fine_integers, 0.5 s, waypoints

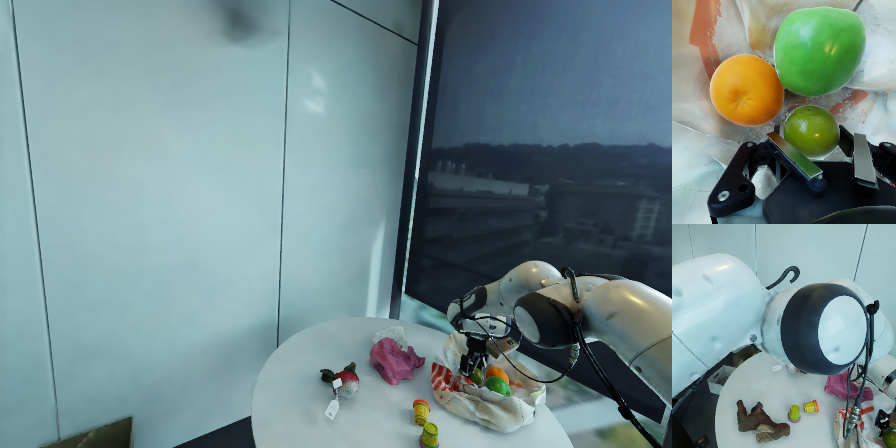R 688 -273 31, 0 0 -100, -22 97 0, 74. Camera -5 544 702, 94 -32 -15, -31 -95 8
68787,-27310,3119,-3524,31193,-49,7363

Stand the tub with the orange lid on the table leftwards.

68533,-27198,7455,-3508,31278,-28,7485
